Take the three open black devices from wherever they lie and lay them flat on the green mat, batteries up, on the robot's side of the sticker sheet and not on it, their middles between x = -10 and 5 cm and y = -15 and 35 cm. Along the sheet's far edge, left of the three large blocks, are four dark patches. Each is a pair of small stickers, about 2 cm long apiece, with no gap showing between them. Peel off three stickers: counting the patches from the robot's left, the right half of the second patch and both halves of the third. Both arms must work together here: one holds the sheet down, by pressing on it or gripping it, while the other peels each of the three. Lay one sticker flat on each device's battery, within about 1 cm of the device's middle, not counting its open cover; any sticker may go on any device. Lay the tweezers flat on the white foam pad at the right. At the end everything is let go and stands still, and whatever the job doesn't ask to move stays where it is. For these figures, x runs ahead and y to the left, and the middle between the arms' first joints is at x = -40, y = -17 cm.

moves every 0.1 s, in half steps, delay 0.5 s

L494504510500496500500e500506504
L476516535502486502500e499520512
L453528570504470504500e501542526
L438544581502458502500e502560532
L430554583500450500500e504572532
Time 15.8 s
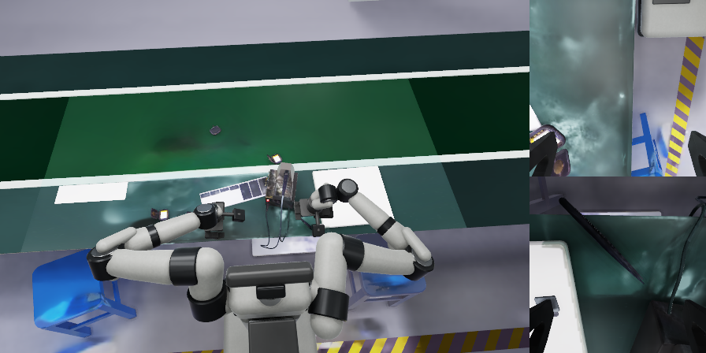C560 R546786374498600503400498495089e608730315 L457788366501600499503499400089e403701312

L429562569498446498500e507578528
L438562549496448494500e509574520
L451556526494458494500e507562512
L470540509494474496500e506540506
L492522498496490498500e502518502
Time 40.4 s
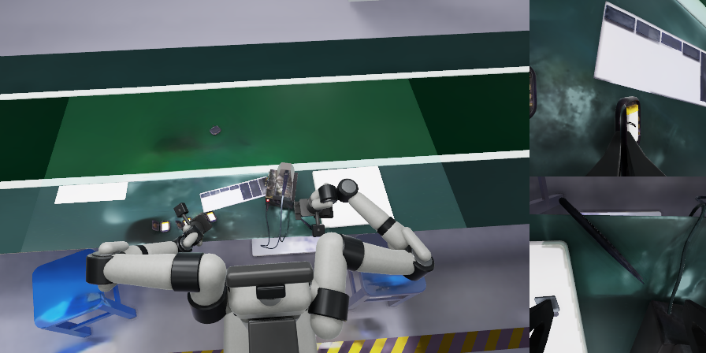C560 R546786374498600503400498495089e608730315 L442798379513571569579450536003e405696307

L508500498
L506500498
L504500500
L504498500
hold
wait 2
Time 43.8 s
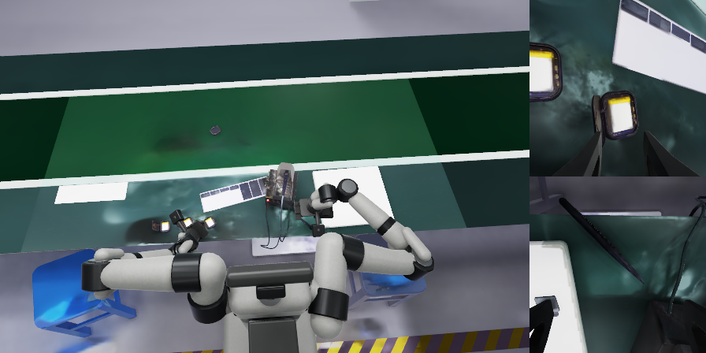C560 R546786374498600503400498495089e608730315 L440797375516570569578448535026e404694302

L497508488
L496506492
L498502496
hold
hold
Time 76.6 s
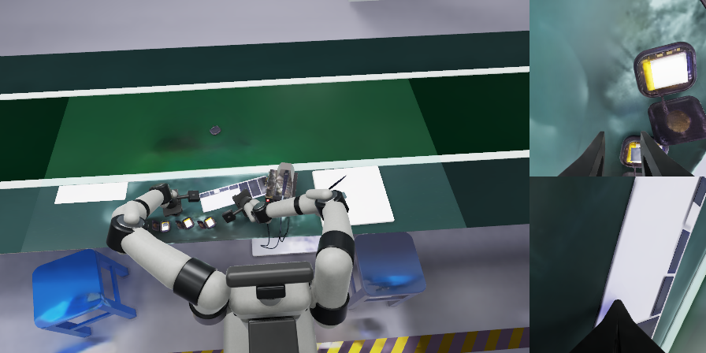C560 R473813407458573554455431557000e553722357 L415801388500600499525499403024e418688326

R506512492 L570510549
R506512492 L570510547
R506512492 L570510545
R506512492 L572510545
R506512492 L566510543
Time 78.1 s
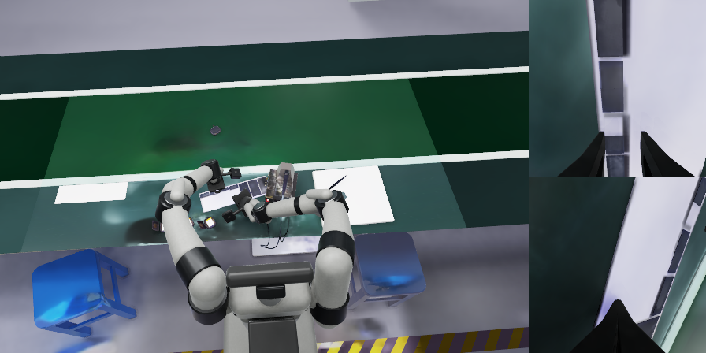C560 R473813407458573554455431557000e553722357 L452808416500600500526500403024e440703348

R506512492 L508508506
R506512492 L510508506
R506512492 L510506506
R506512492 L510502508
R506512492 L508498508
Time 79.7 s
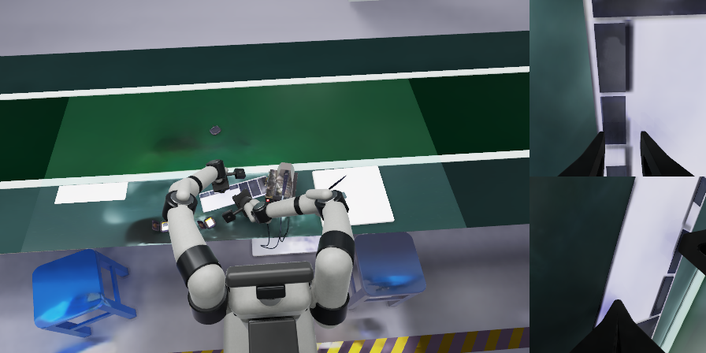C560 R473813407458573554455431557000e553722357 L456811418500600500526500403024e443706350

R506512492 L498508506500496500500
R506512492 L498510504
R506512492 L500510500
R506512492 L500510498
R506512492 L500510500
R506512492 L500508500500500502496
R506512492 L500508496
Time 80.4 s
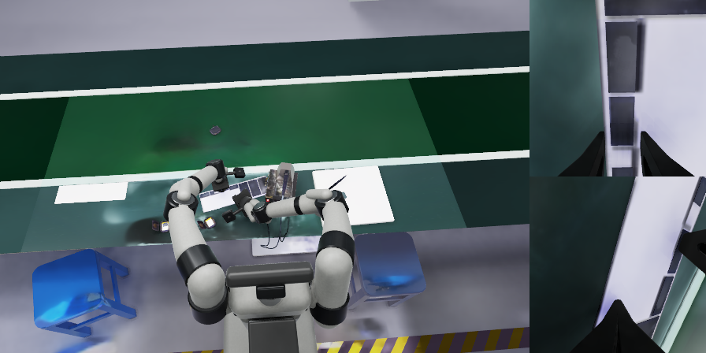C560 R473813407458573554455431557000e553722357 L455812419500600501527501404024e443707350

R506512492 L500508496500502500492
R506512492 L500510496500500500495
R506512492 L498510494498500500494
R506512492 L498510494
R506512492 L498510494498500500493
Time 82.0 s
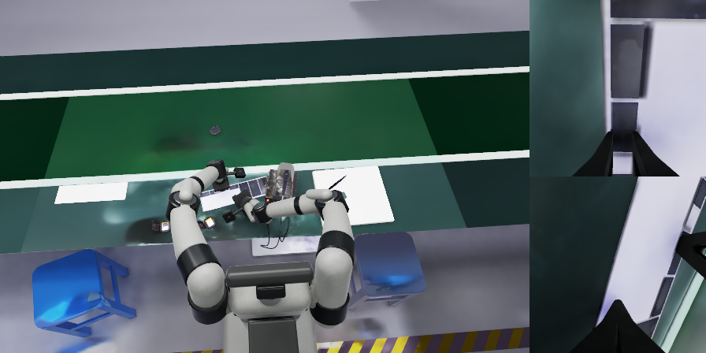C560 R473813407458573554455431557000e553722357 L456813419499600501528501404013e444708351

R506512492 L488462493
R506512492 L490486492
R506512492 L495502488
R506512492 L497506486494500500500
R506512492 L497504488
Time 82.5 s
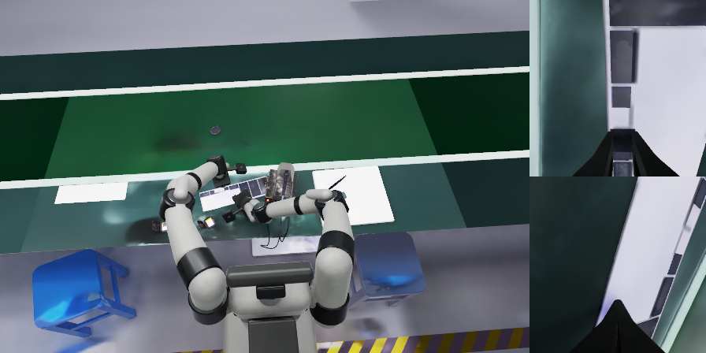C560 R473813407458573554455431557000e553722357 L457803419500600503526503404013e442701349

R506512492 L496504490
R506512492 L498502494
R506512492 L500502496
R506512492 L498500498
R506512492
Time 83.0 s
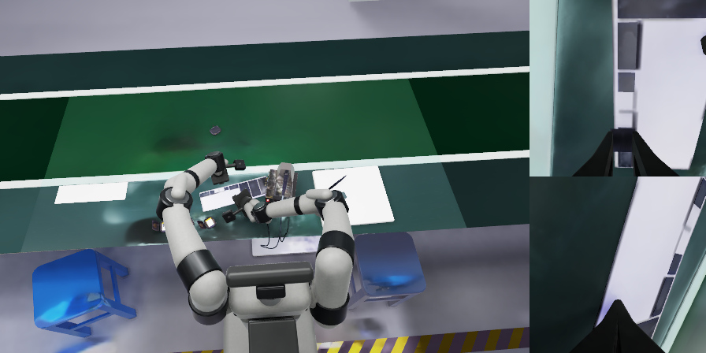C560 R473813407458573554455431557000e553722357 L457798420500600503526503404013e441698348

R506512492
R506512492
R506512492 L479504477
R506512492 L460508456
R506512492 L442508451
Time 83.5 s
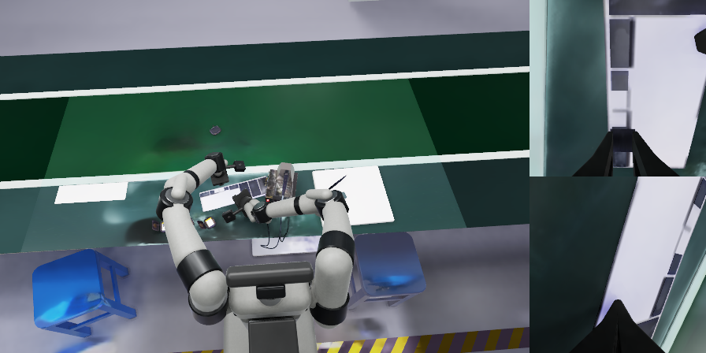C560 R473813407458573554455431557000e553722357 L456799419500600501526501404013e441698348

R506512492 L442502459
R506512492 L448500461
R506512492 L448502459
R506512492 L448502457
R506512492 L448502457
R506512492 L450502460
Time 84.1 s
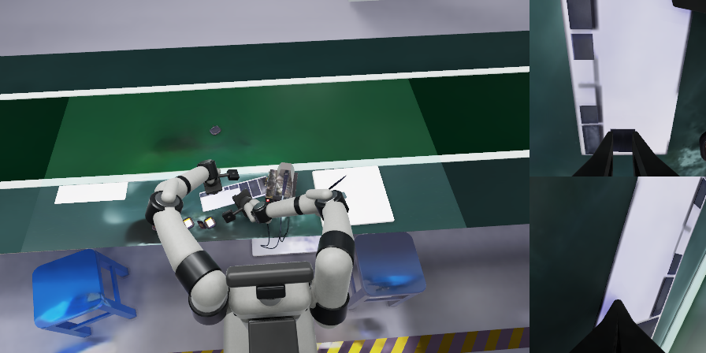C560 R473813407458573554455431557000e553722357 L449802409500600499527499404013e434696344

R506512492 L448504457
R506512492 L452504462
R506512492 L457502468
R506512492 L469498485
R506512492 L478502491
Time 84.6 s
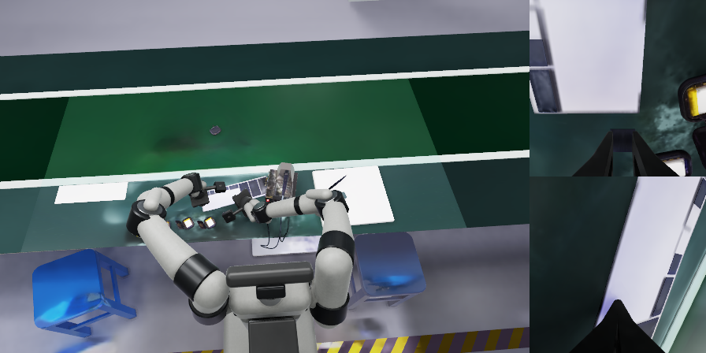C560 R473813407458573554455431557000e553722357 L436804396500600499527499404013e425692336

R506512492 L482506491
R506512492 L482508489
R506512492 L484506491
R506512492 L490504498
R506512492 L494508498
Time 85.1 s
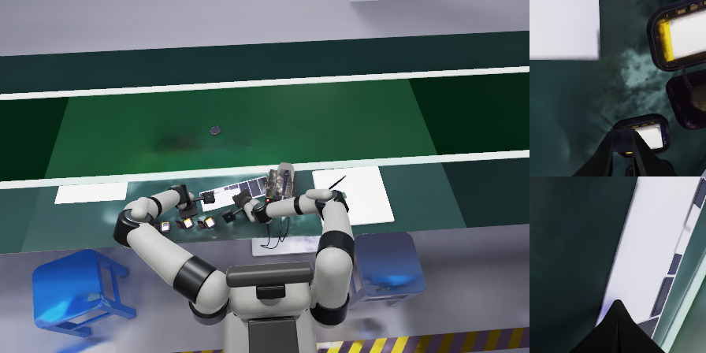C560 R473813407458573554455431557000e553722357 L427806386500600499528499404013e420690329

R506512492 L498510500
R506512492 L496512500
R506512492 L496512500
R506512492 L496512500
R506512492 L498510500
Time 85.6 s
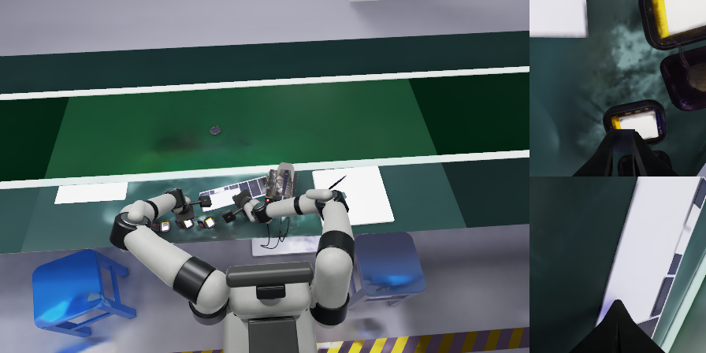C560 R473813407458573554455431557000e553722357 L424807384500600500528500404013e419690327

R506512492 L498506502
R506512492 L498502506
R506512492 L498500508
R506512492 L498500506
R506512492 L498500504
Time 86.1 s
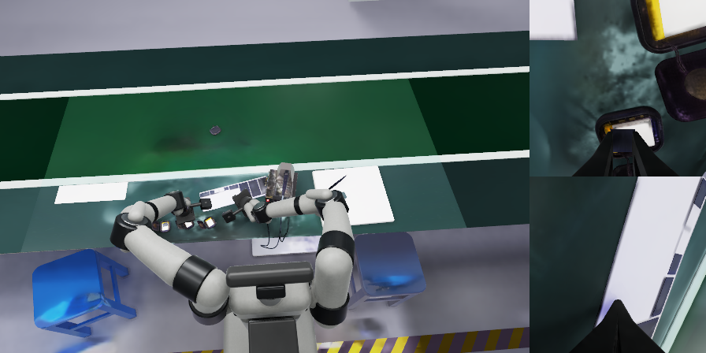C560 R473813407458573554455431557000e553722357 L424809382500600500528500404013e418691328

R506512492
R506512492
R506512492
R506512492 L498502496
R506512492 L494506492
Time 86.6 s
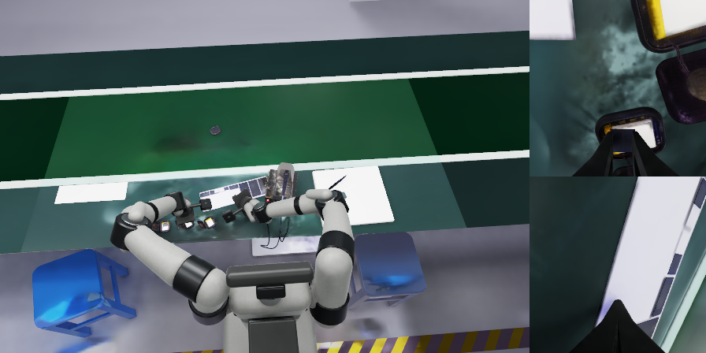C560 R473813407458573554455431557000e553722357 L424810383500600500527501404013e418691328

R506512492 L493508488
R506512492 L491510486
R506512492 L494508490
R506512492 L496508490
R506512492 L496508492
R506512492 L496510492
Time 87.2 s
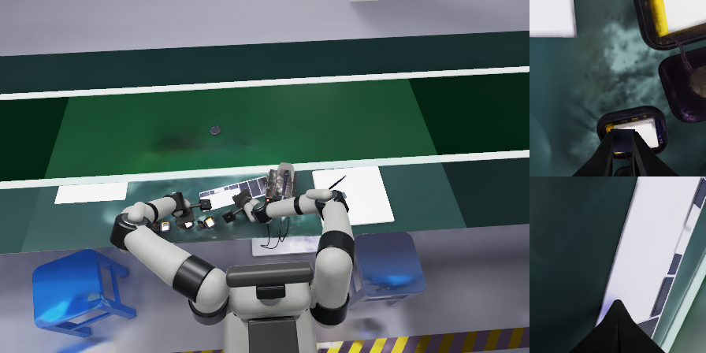C560 R473813407458573554455431557000e553722357 L423810382499600501526501404013e418691327

R506512492 L498510490498498500512
R506512492 L498510490498500500512
R506512492 L500510490498500500509
R506512492 L503510484
R506512492 L503510484
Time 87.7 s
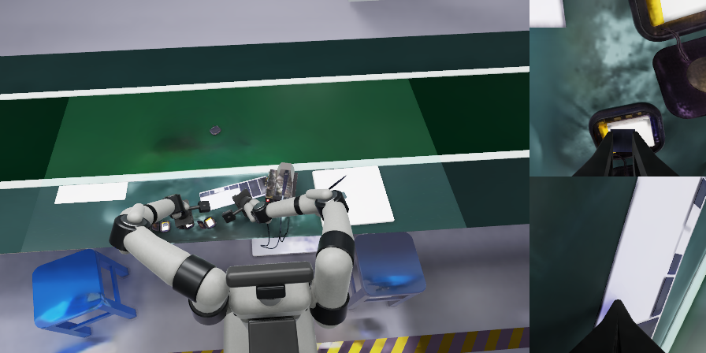C560 R473813407458573554455431557000e553722357 L422811381500600502527502404013e417692327

R506512492 L499510486
R506512492 L499494486
R506512492 L501476486
R506512492 L501438488
R506512492 L500400504
R506512492 L497422516
R506512492 L498466510
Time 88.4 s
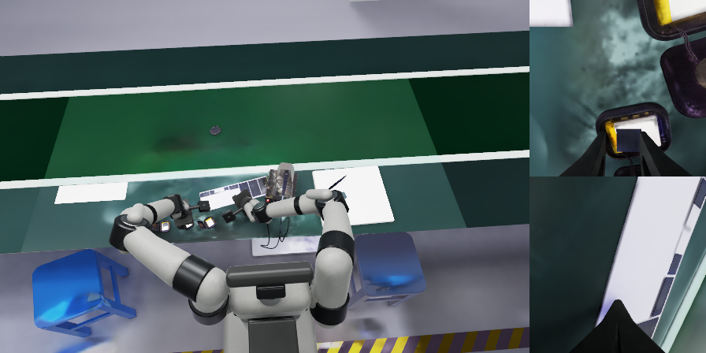C560 R473813407458573554455431557000e553722357 L422811382499600503526503404023e417691326

R506512492 L502498494
R506512492 L502500494
R506512492 L502498496
R506512492 L502498498
R506512492
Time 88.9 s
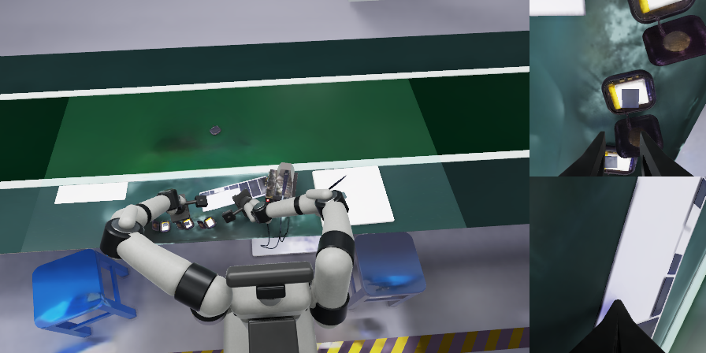C560 R473813407458573554455431557000e553722357 L421798381499600503526503403023e417683320

R506512492
R506512492
R506512492 L521504521
R506512492 L542508542
R506512492 L559512559
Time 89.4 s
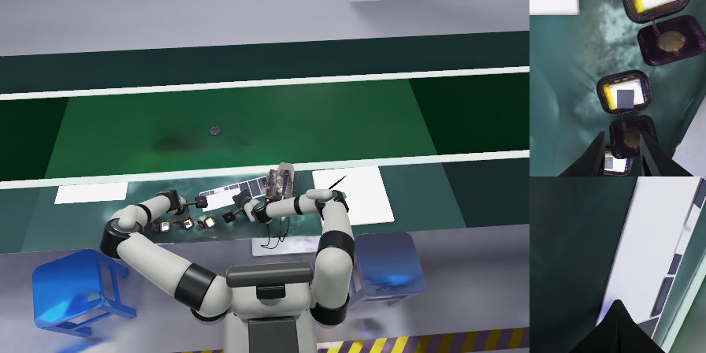C560 R473813407458573554455431557000e553722357 L422799380499600502526502403023e417683321

R506512492 L548508544
R506512492 L540512538
R506512492 L546514546
R506512492 L557514559
R506512492 L550510540
R506512492 L544512538
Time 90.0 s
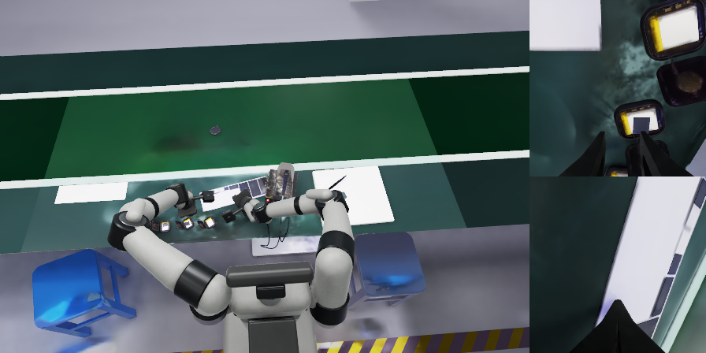C560 R473813407458573554455431557000e553722357 L429800387499600502527502404023e420686327

R506512492 L546512546
R506512492 L557512559
R506512492 L550510540
R506512492 L546512538
R506512492 L546514548
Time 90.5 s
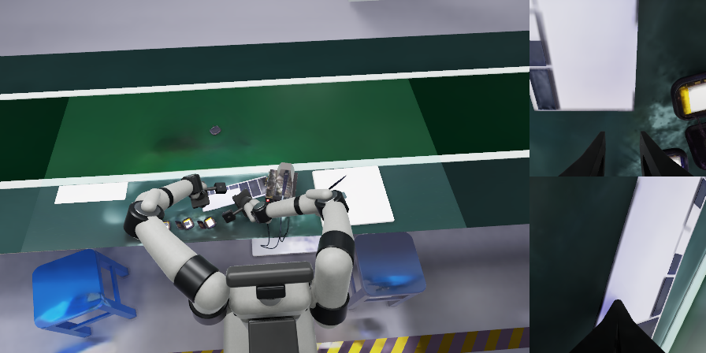C560 R473813407458573554455431557000e553722357 L438802397499600501526501404023e426691336

R506512492 L549512554
R506512492 L552510539
R506512492 L537512530
R506512492 L527512529
R506512492 L525510525
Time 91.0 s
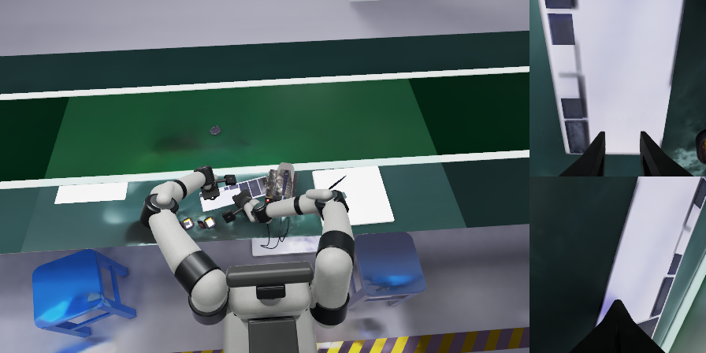C560 R473813407458573554455431557000e553722357 L448805408499600501528501404023e433697343

R506512492 L527508519
R506512492 L521506517
R506512492 L515506515
R506512492 L510508510
R506512492 L510510506
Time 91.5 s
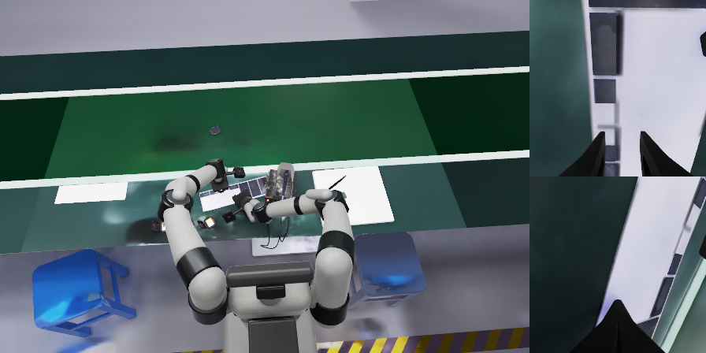C560 R473813407458573554455431557000e553722357 L456807416500600501528501404023e441702349

R506512492 L508510506
R506512492 L508508506
R506512492 L508508506
R506512492 L508506506
R506512492 L506502506
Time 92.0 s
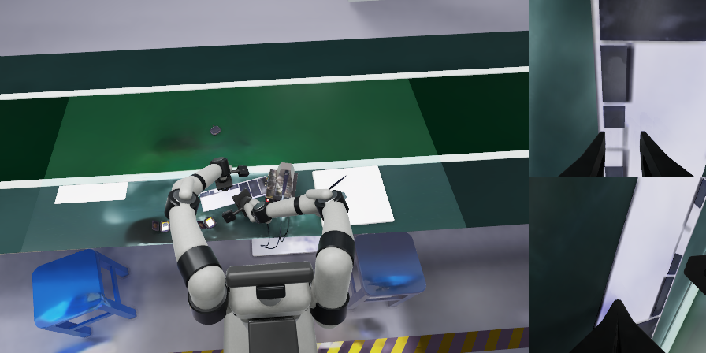C560 R473813407458573554455431557000e553722357 L459809419500600501527501404023e445705351

R506512492 L504500508
R506512492 L504498508
R506512492 L504498508
R506512492 L506500506
R506512492 L504500504
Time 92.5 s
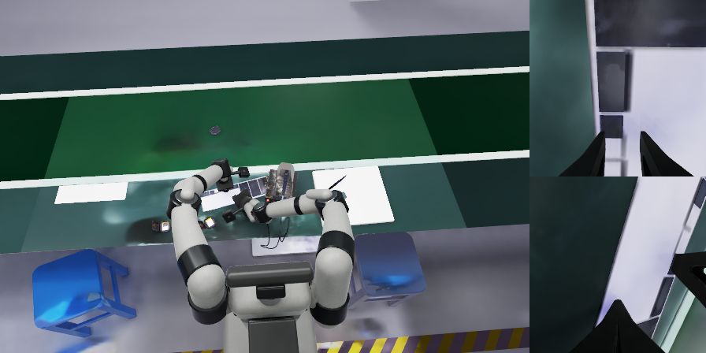C560 R473813407458573554455431557000e553722357 L460811418500600500528500404023e445707351

R506512492
R506512492
R506512492
R506512492 L502504506
R506512492 L502508510500504500500
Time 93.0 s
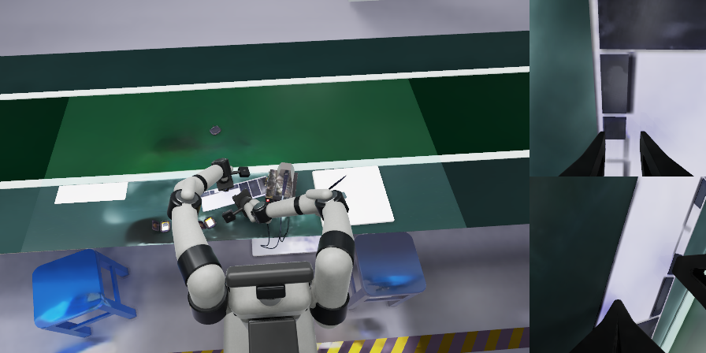C560 R473813407458573554455431557000e553722357 L460811419499600500527501404023e446707351

R506512492 L504510506
R506512492 L504512498
R506512492 L504512496
R506512492 L502512496
R506512492 L502508496
R506512492 L502508496
R506512492 L502508496498502498492
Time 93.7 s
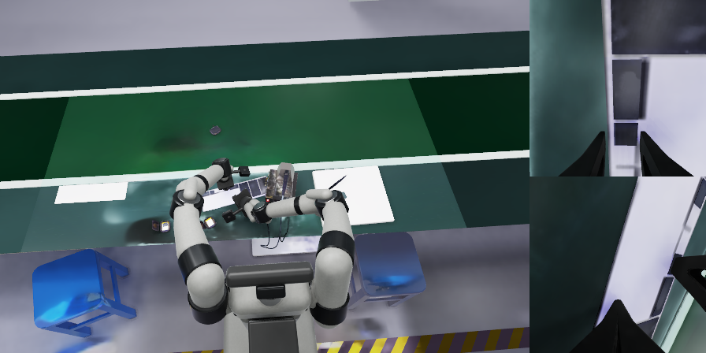C560 R473813407458573554455431557000e553722357 L460813421499600502526502403023e447708352

R506512492 L502510496498502498492
R506512492 L502510496500500500491
R506512492 L502510494500500500495
R506512492 L502510494500500500493
R506512492 L500510496500500500494
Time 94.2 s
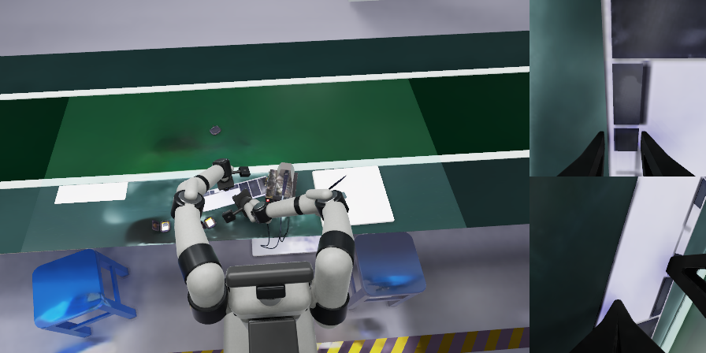C560 R473813407458573554455431557000e553722357 L460813421499600501526501403023e447709352

R506512492 L500510496500500500504
R506512492 L502510496
R506512492 L500510496
R506512492 L500510496
R506512492 L502496494
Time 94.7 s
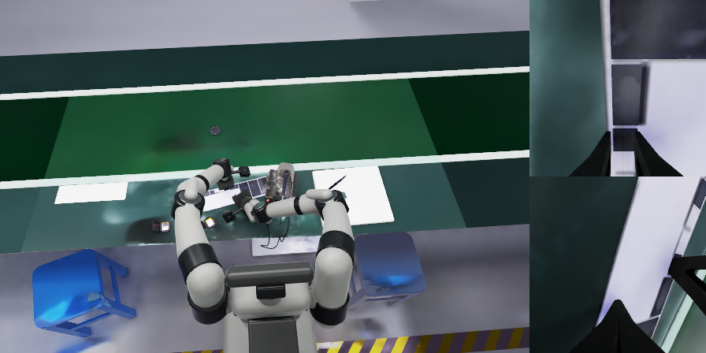C560 R473813407458573554455431557000e553722357 L460813421499600501526501403015e448709352

R506512492 L502480492
R506512492 L500456496
R506512492 L502442496
R506512492 L498436498
R506512492 L488436497
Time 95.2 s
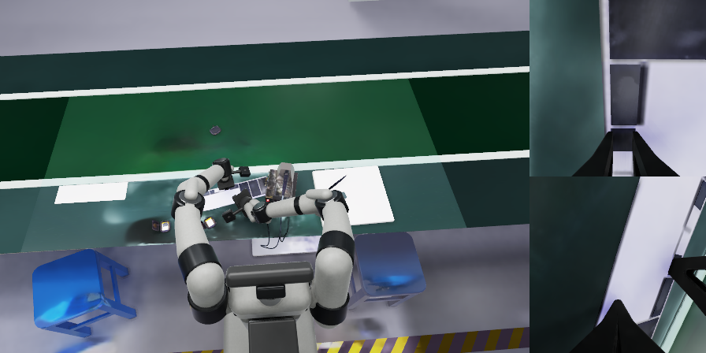C560 R473813407458573554455431557000e553722357 L461813421499600501526501403013e447709352

R506512492 L486462495
R506512492 L490486496
R506512492 L494502490
R506512492 L495504488
R506512492 L494504490
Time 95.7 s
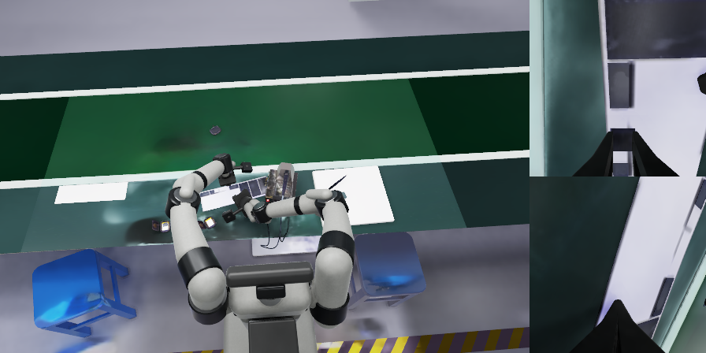C560 R473813407458573554455431557000e553722357 L463803421501600502524502403013e445702351

R506512492 L492504492
R506512492 L496502494
R506512492 L498500496
R506512492
R506512492
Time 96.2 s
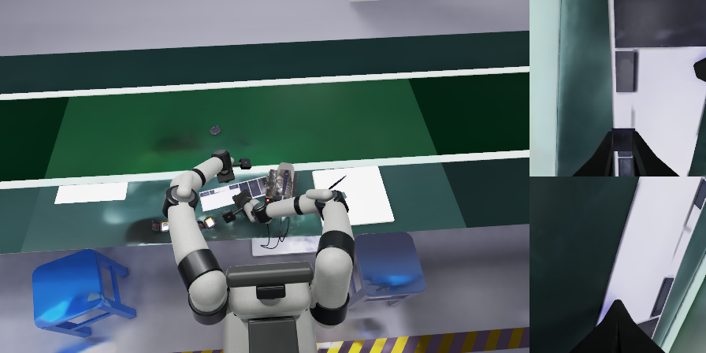C560 R473813407458573554455431557000e553722357 L462798422500600503524503403013e445699350

R506512492
R504494496
R502474498
R517444475498500498530
R528416459502500500530
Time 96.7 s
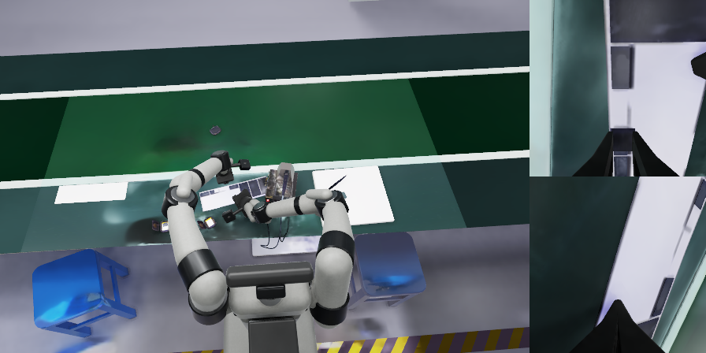C560 R473813407458573554455431557000e553721356 L462799421500600501525501403013e444699350

R538408450504500500523
R544406454506502500505
R527440477
R510472502
R503492512
R498492508
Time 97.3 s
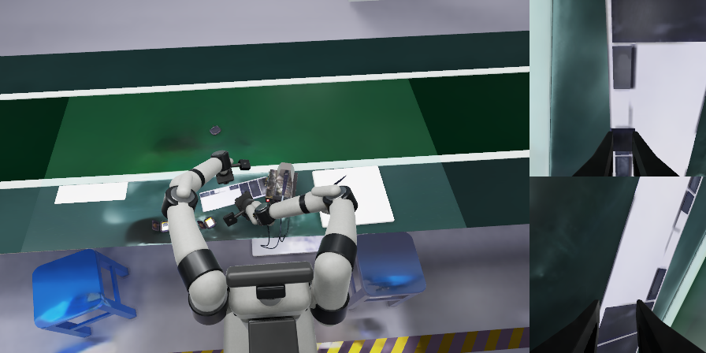C560 R477803398459576551453435560027e558714356 L462799420500600501525501403013e444699350

R496492508
R498490508
R498492506
R498494504
R498496502
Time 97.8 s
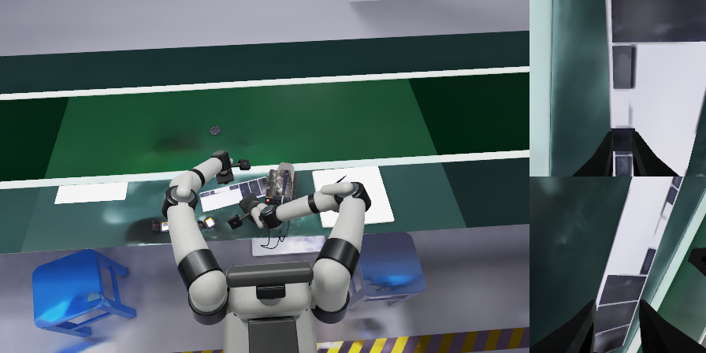C560 R481795393459575552453434559029e564705354 L462799420500600501525501403013e444699350

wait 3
L477500481
L454500462
L440498465
L441494467
L450494460
L462498462
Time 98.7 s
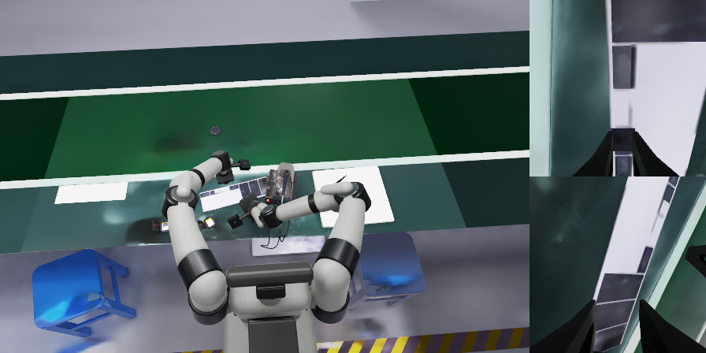C560 R481794393459575553454434559029e564705354 L461799419500600500525500403013e443698349

L470502459
L482506451
L488508453
L492510456
L498508458
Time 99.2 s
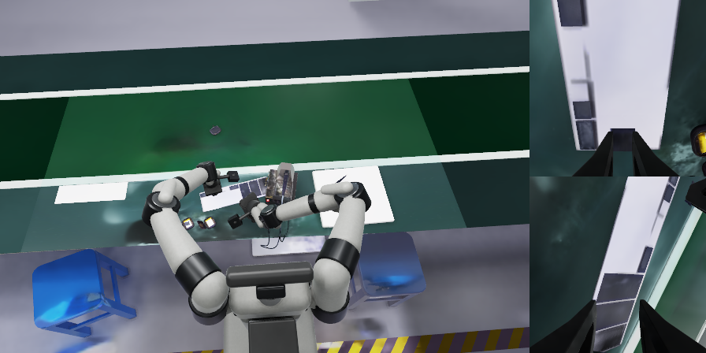C560 R481794393459575553454434559029e564705354 L449801407500600499525499403013e433694342

L502510458
L497506476
L497506486
L498508490
L499510486
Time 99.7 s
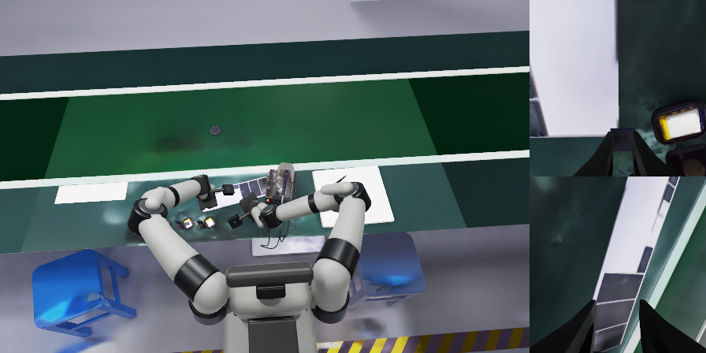C560 R481794393459575553454433559029e564705354 L446804393500600499525499403013e427691336

L498508490
L498506494
L498510496
L498510498
L498512498
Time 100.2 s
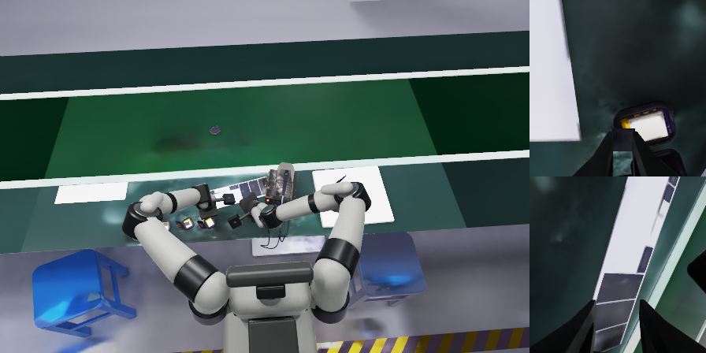C560 R481794393459575553454433559029e564705354 L446806386500600500525500403013e425691334

L498512498
L498512500
L498510502
L498506504
L500502506
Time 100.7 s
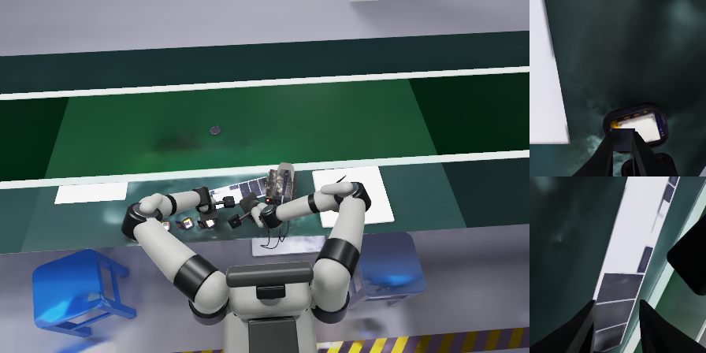C560 R481794393459575553454433559029e564705354 L446808384500600500525500403013e424691334

L500500506
L500502506
L500500504
hold
hold
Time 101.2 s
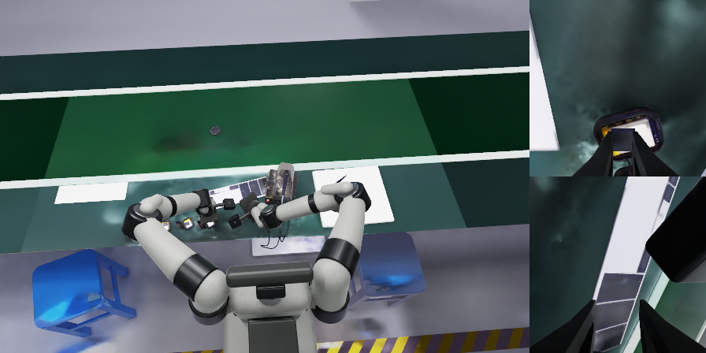C560 R481794393459575553454433559029e564705354 L446810382500600500525500403013e424692334

hold
L496504496
L494508492
L495510488
L495510488
L496508494
L500508496
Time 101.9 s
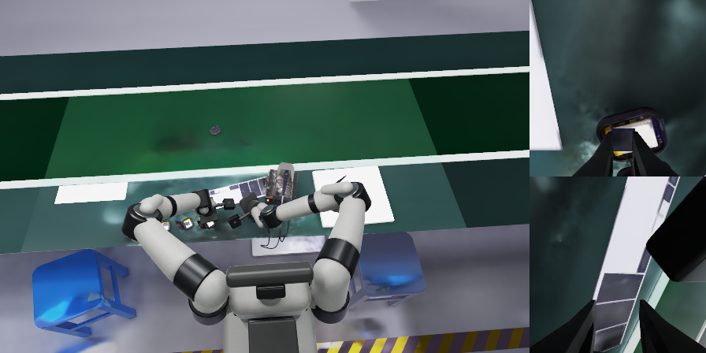C560 R481794393459575553454433559029e564705354 L446810383500600501525501403013e424692334

L500508496500502500514
L502508494500502500512
L502508492498502498508
L503508488
L503508488
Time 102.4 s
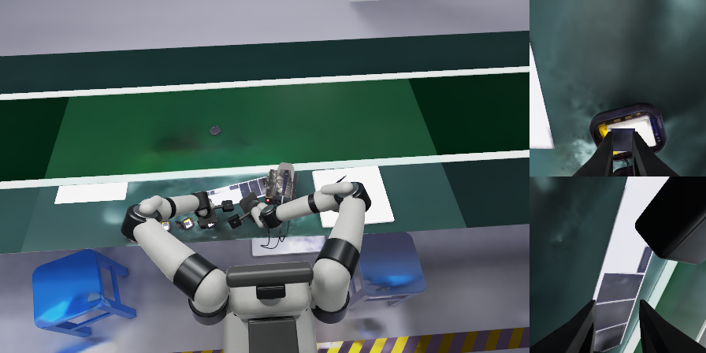C560 R481794393459575553454433559029e564705354 L445811382499600501526501403013e423693334

L503508488
L503488488
L503470488
L502430492
L498394510
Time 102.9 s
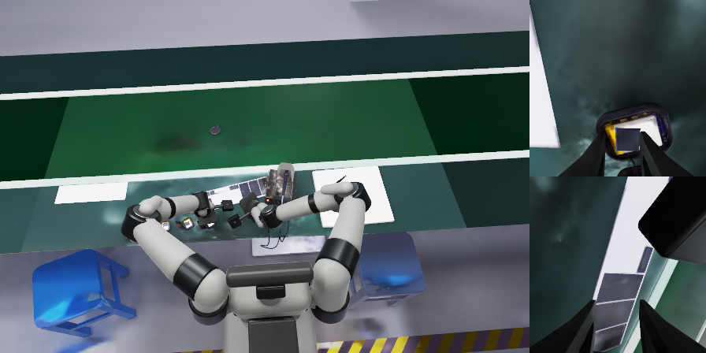C560 R481794393459575553454433559029e564705354 L444811383499600503525503403023e423693333

L495378514502498502526
L494382508502498502526
L498428502500498500515
L498472502
L500498494
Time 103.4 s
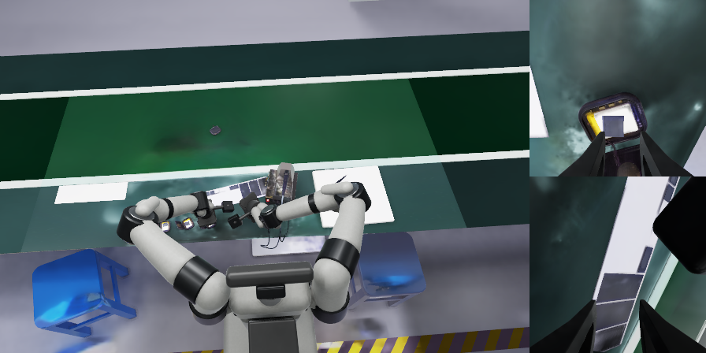C560 R481794393459575553454433559029e564705354 L446804380501600500523500403023e422688330

L502498496
hold
L500498496
hold
hold
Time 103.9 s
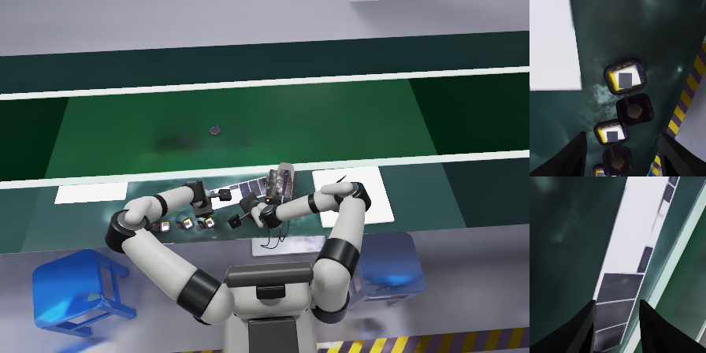C560 R481794393459575553454433559029e564705354 L445786382499600502523502403048e423676322

hold
hold
hold
hold
hold
hold
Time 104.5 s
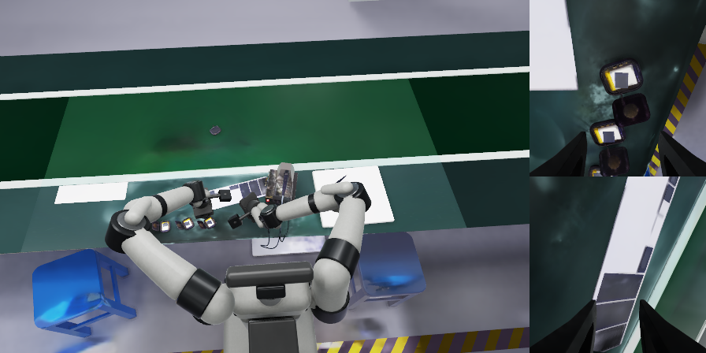C560 R481794393459575553454433559029e564705354 L445786381500600501524501403048e423676322

hold
hold
hold
hold
hold
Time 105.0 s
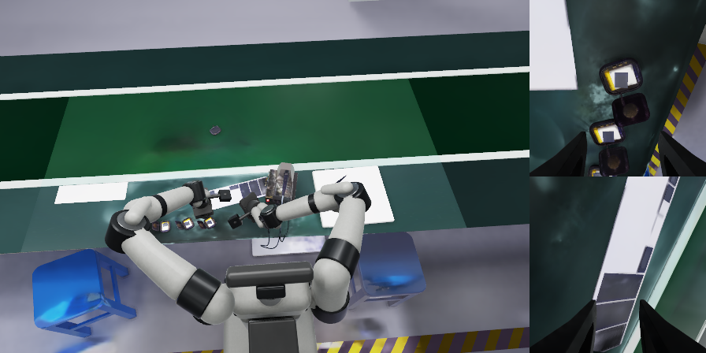C560 R481794393459575553454433559029e564705354 L445786381500600501524501403048e423676322

hold
hold
hold
hold
hold
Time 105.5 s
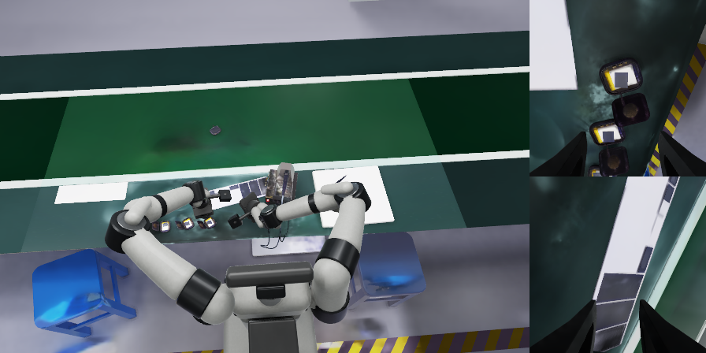C560 R481794393459575553454433559029e564705354 L445786381500600501524501403048e423676322

done
